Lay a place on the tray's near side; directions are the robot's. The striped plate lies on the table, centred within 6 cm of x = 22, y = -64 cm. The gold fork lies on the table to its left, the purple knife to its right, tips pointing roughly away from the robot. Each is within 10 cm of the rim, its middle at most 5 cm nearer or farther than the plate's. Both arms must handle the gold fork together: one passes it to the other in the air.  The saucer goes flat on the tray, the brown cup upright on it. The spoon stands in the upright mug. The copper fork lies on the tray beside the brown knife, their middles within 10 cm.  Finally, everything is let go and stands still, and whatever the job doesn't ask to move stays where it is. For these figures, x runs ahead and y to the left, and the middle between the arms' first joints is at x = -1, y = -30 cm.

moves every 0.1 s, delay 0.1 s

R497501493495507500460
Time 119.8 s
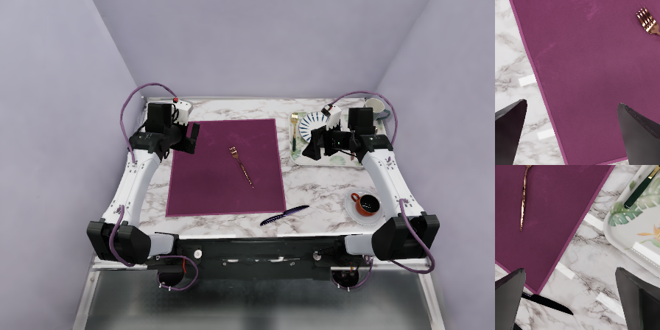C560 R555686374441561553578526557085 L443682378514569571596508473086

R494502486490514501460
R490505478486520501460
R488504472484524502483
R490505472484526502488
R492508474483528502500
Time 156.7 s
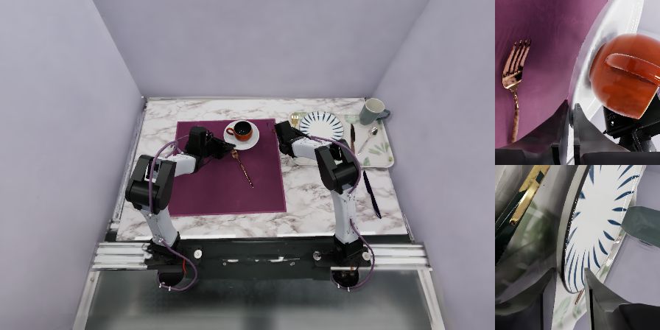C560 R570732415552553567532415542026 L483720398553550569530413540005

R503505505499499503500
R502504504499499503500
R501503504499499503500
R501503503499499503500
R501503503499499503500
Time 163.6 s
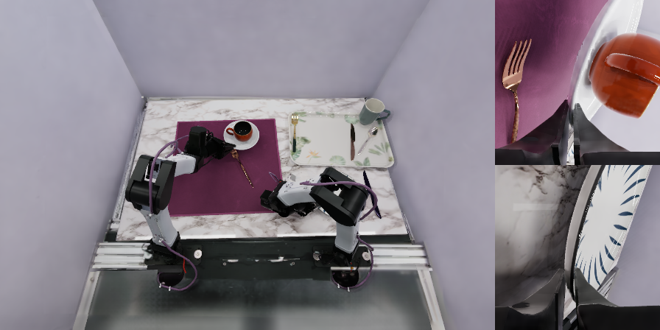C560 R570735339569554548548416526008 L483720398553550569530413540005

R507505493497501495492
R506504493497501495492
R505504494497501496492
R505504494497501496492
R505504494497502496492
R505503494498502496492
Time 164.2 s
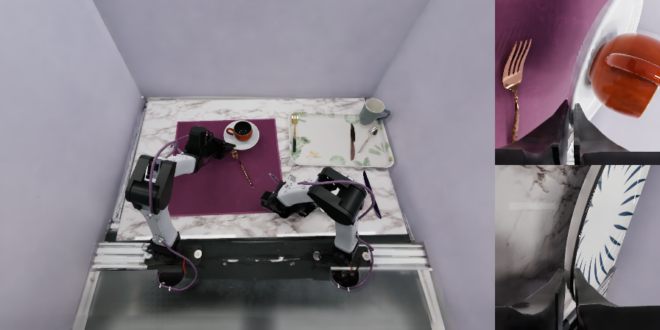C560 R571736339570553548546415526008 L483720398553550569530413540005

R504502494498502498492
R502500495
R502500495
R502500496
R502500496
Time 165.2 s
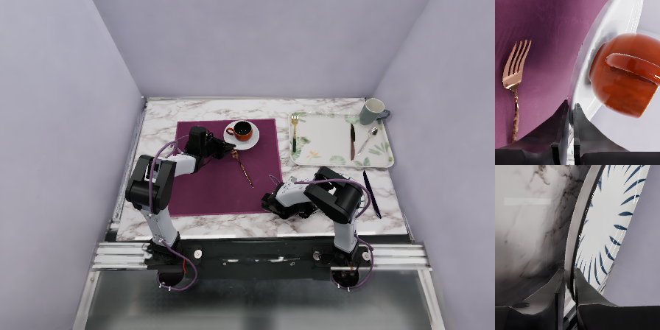C560 R572736338572552546545415526008 L483720398553550569530413540005

R500500499499500499514
R500500499499500499508
R500500500499500500507
hold
R499499503
R499499503
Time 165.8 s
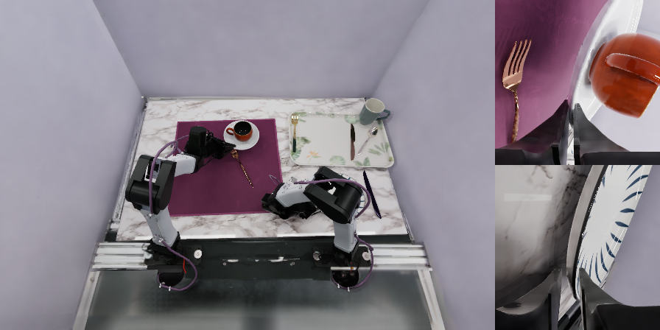C560 R572736337573553544545415528016 L483720398553550569530413540005

R499499503
R499499503
R499499503
R499499503
R499499503
R499499503
R499499503
R499499502
R499499502
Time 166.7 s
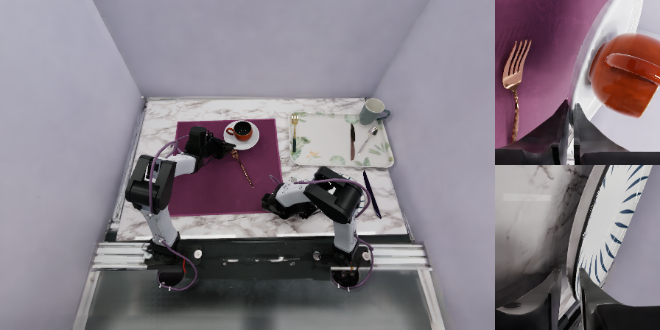C560 R572736337572553544545415528016 L483720398553550569530413540005

hold
hold
hold
hold
R498498501502500502517
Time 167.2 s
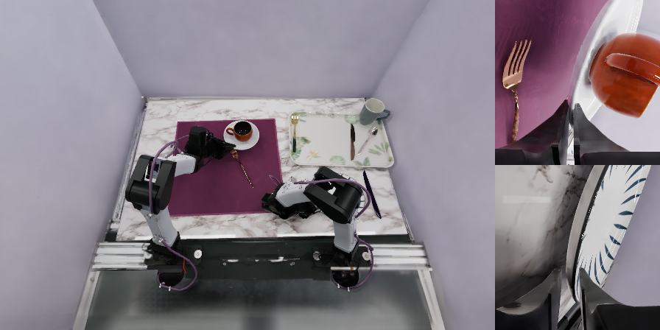C560 R572736337572552545544415528016 L483720398553550569530413540005

R496497501503501503517
R489493496503502504513
R481493488502504506500
R477484483501504504500
R476475479500505503500
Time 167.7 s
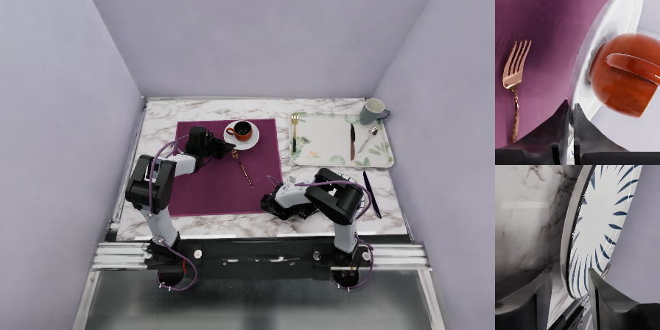C560 R569734337571551549544414526033 L483720398553550569530413540005

R484471482501506503500 L508500502499498501496
R492470486503507505500 L516500504499496501496
R501476498506508508489 L529500506498494501497
R506483509507508510489 L541499508499494500496
R507490513507507509491 L538497511499493500496
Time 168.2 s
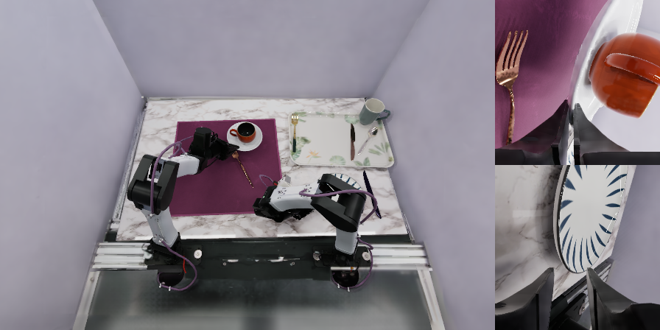C560 R563726335568552551550416521027 L489721397552552568531414542005

R515494523508506510500 L536495514500492500496
R519498531510504511500 L534493516501491500496
R522499534511503511500 L532493517501491500496
R523498538512503511500 L534494516501490500496
R521498541513502511500 L536495513501491500496
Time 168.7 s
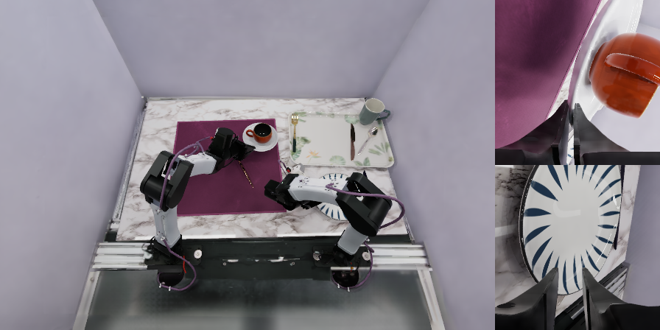C560 R571723343566556550562422506022 L505722397551553568530415544005

R522498542512503511500 L537495512500491501496
R523496544513503512500 L538495513501492501496
R522494545514502512500 L537495514501491501496
R521494544515502512500 L535494515501491500496
R520495544515502514500 L535495514501490501496
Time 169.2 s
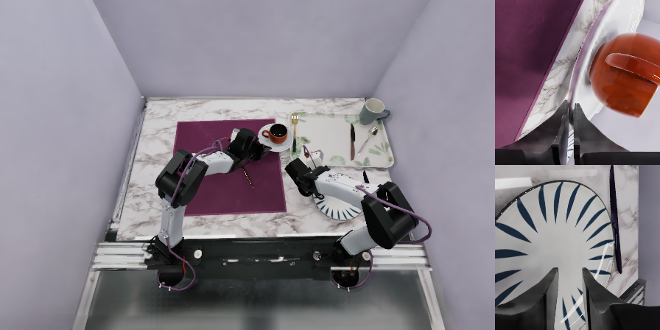C560 R584722355564557552571430489022 L522723398549555568531416546005

R519496546515501516500 L536495513501490501496
R518497545514500516500 L535495514501490501496
R518496546515500517500 L536495513501490501496
R518495547516500517500 L536495513501490501496
R516495546516500517500 L533495513502490501496
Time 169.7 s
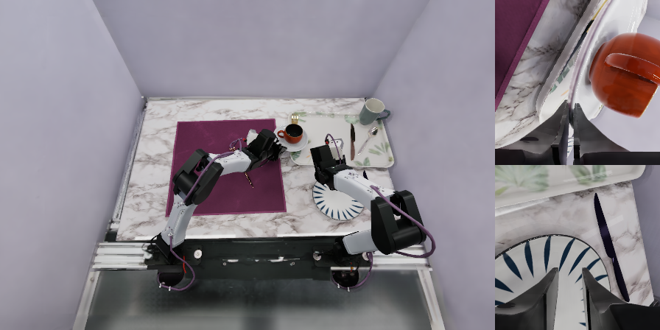C560 R596720366562557554577442473022 L539724398547556568530417548005

R517494549517500517500 L534497513502490502496
R517493552518500517500 L534498513502490502496
R517492555519500516500 L533498513502490502496
R518489558521500516500 L533500512502490502496
R519488560522500516500 L532501511502490502496
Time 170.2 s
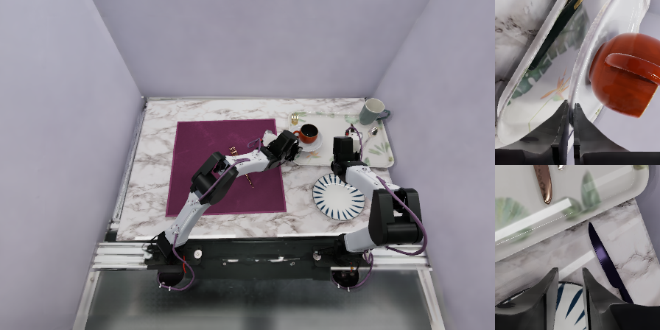C560 R607721376558559556581458459022 L556726400545557569529418549005

R518488559522500515500 L530501512502490502496
R520489560522501515500 L524501512502491501496
R520491559523501515500 L518501511503491501496
R520491557522501515500 L513500512503491501496
R513490547520500512500 L506497512504491501496
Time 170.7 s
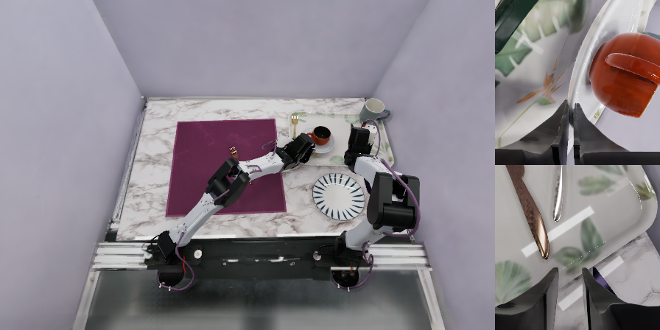C560 R618722389555559559582476448022 L569731400544558569528418550005

R510490543518500510500 L502495512504492500496
R507490540517499509500 L499493511504492500496
R509491540517499508500 L500491512505493499496
R511492537516500507500 L501490512506493499496
R509491534515499506500 L500490511506493499496
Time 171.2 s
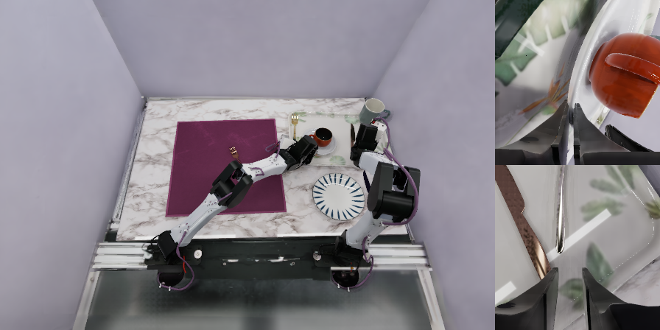C560 R623725396553558562581487443022 L572734401543558569528419551005

R506488532514498505500 L500490510506493499496
R505487530513498505500 L499492510505493499496
R506487529513499504500 L499495510505494499496
R507489529512499504500 L498498510505494500496
R508491528511499504500 L498500510505494500496
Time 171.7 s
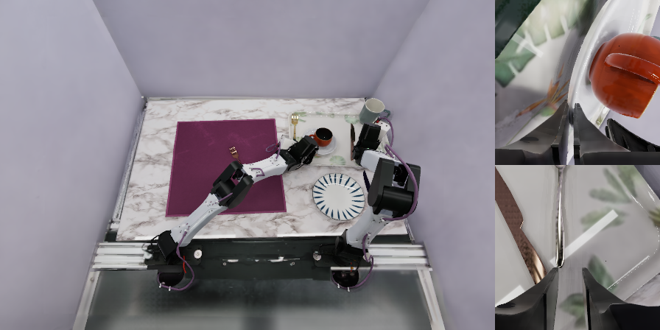C560 R626726399553557563580492440022 L572734401543558569527418551005

R506491526511498503500 L497501509504494500496
R504489525511498503500 L497500509504494501496
R502488523511497503500 L496500508504494501496
R501488523510497502500 L496499508503494501496
R501487523510497502500 L496499508503494501496
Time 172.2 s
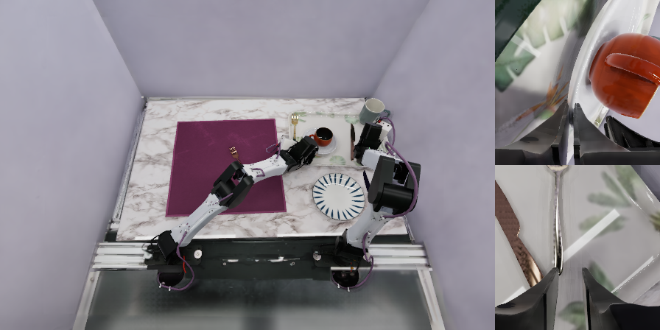C560 R627726400553557563579493439022 L573734401543557570527418550005

R501487523510497502500 L496499508503494501496
R501488520510498502500 L496499507503494501496
R501490514508498501500 L496499506503495501496
R500494508505499501500 L496498506502496501496
R500497504 L496498505
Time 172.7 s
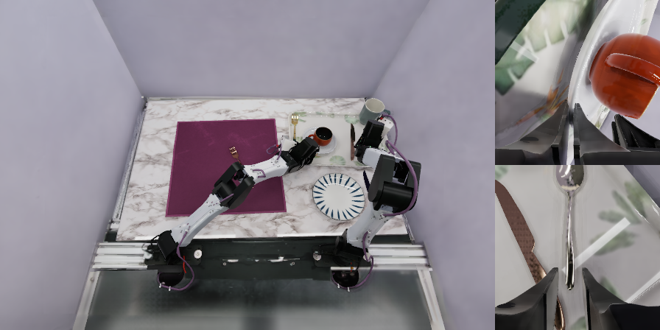C560 R628724405550553568580500441022 L573735402541555573526417549005

L498497503
L499497501
R500501498 L500497500
R500501498 L500497500
R500502498 L501497499
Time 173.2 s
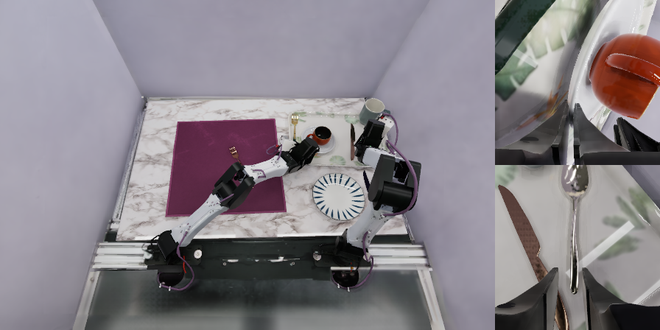C560 R627723406550552569581502441022 L572735403539555574525416549005

R500502498 L501497499
R500501498 L501497499
R500501499 L501497499
R500501498 L501497499
R500501498 L501497499
R500501499 L500497500
R500501499 L501497499500501500516
L501497499500501500517
R500501499 L501498499500501500515
R500501499 L498504498
R500501499 L498506497
L498506497
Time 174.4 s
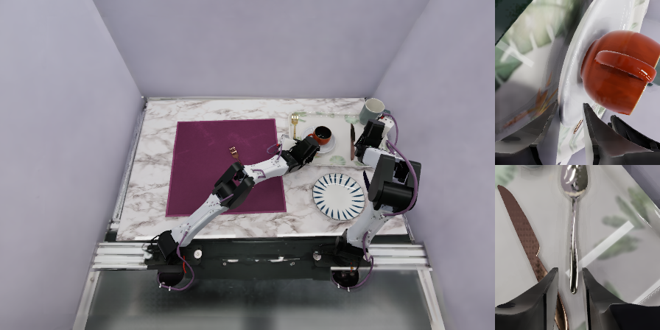C560 R627723406550552569581501441022 L573733403540553575523415548021

L498506497
L498506497
L498506497
L498505497
L498504498
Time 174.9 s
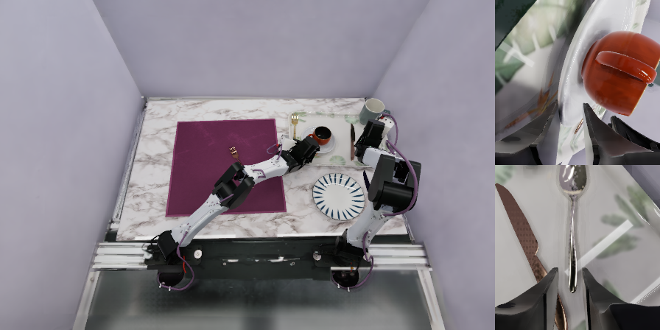C560 R628723405550553569581501441022 L573733403539554575524416548021

L499503498
L499503498
L499502498
L499502498
hold
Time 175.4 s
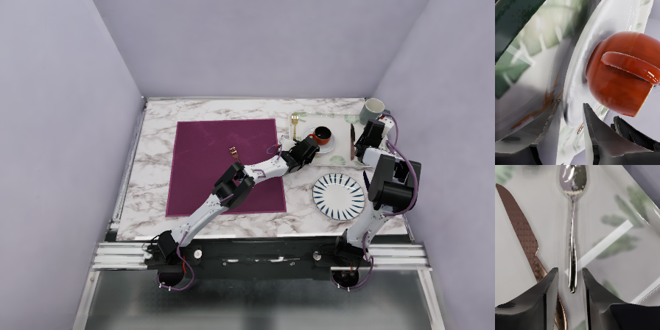C560 R628723405550553569581501441022 L573734403539554574524416549021

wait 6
R501506501501501499500
R502511502
R502517502
R502519502
R501513501503501499500
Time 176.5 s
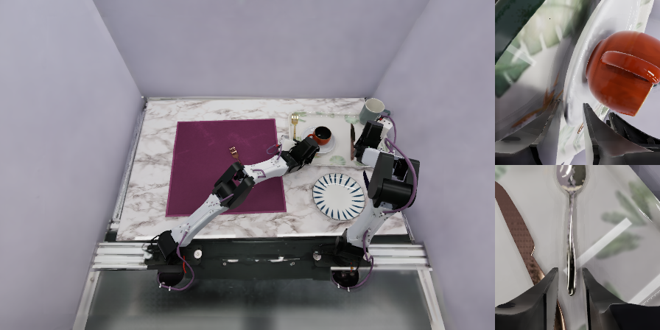C560 R628727406551553568580500440022 L572734403540554574525416549021

R500513499503501499500
R500513497
R499515496
R499514495
R498513494500501500500
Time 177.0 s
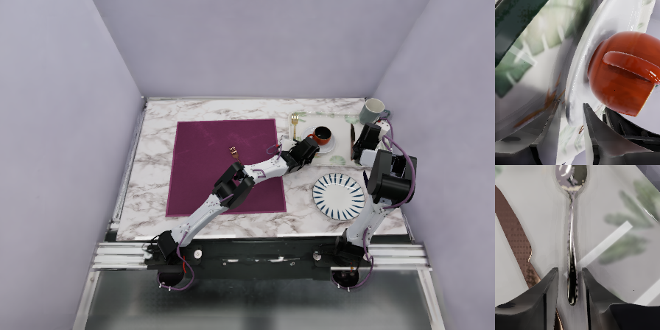C560 R629731407551552568580500440022 L572735403539555574525416549021

R499512494
R499513493500501501500
R499515493
R498513492
R497510493
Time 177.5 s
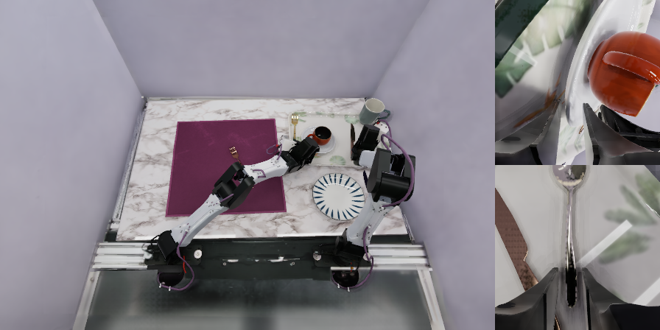C560 R629733407552552568579500439022 L572735403539555574525416549021

R497507494
R498506494
R498506494
R498506495
R499502498
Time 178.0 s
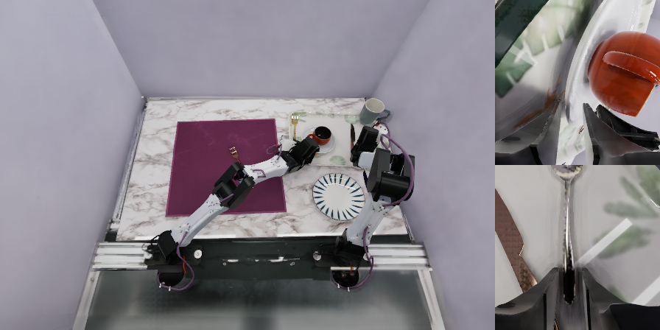C560 R628735406552552568579501439022 L572735403539555574525416549021

R499501498
R500502498
R499502499
R499502498
R499502499
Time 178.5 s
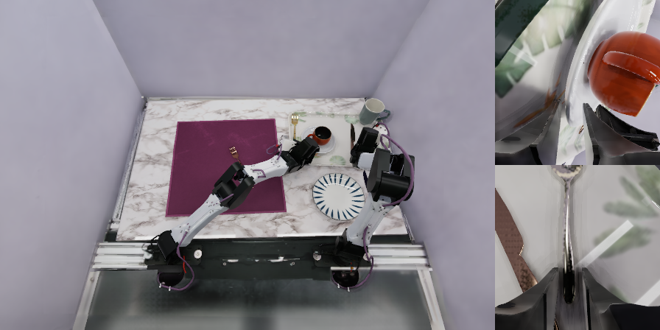C560 R628735406552551568579501439022 L572735403539555574525416549021

R499502499
R499502498
R499502498
R499501499
R499501499
R499501499498499500478
R500501499498500500478
R500501499498499500487
R499501499499499500492
R500500500499499500492
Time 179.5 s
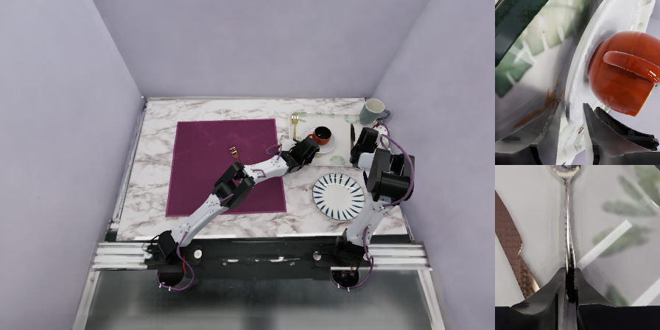C560 R628735405552552568579501439008 L572734403539555574525416549021

R499501500499499500492
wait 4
R503491497496495495492 L497497496499500500507
R507481494493491489492 L494495491499500501507
R510471488487487485492 L490488483499500501505
R512463484484485483492 L488482478501500499500
R516455484483485482492 L489474475501502501500
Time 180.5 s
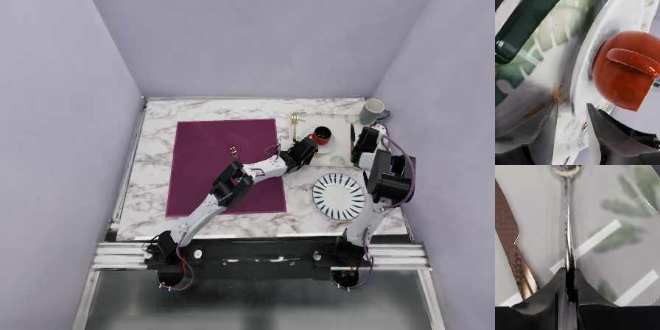C560 R628734403550555567584490446008 L569734400538557573527418550027

R519450486484485481492 L493469476502504502500
R520444492486484480492 L487469482503507505509
R520441494487484480492 L476477485502509509509
R519443497489485481492 L462491489500510513507
R518446499491486482492 L456499492499511514500
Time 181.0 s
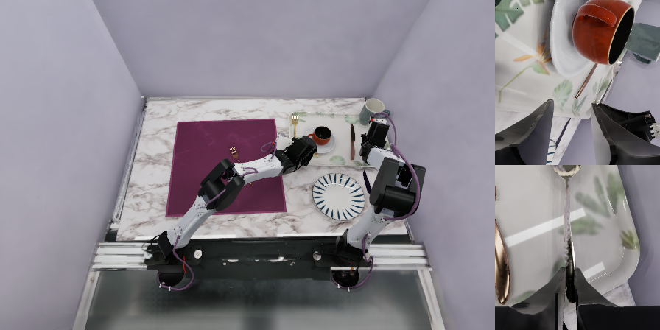C560 R632724396547564561588464470008 L565719392541556572533417546036

R517450500493488484492 L451506497498511514500
R517452501493489485492 L449508498497510515500
R517450502495489485492 L451507496497511514500
R518447504496489484492 L453505492497511514500
R517447505497489484492 L453505490497512514500
